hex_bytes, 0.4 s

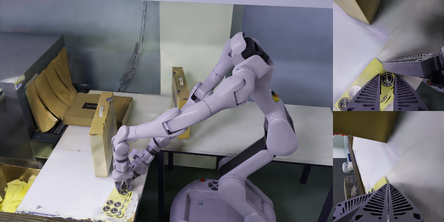R -241 1383 1300, -63 63 -46, 51 78 37, 0. L -226 1376 1269, -3 100 7, 92 0 39, 36. Camera 1398, 0 56 83, 100 0 0

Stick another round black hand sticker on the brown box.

800800800800800800FFF80C80E75280B8067FFB68
